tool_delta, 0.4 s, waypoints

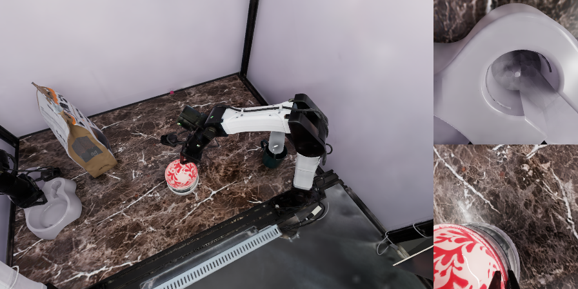R -113 673 372, -52 84 -15, 12 24 96, 7. L -626 739 254, 1 100 4, 77 1 -64, 45. Camera 779, 1 83 55, 100 -1 0

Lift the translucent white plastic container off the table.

R498499498499499500493 L502501501500500500455
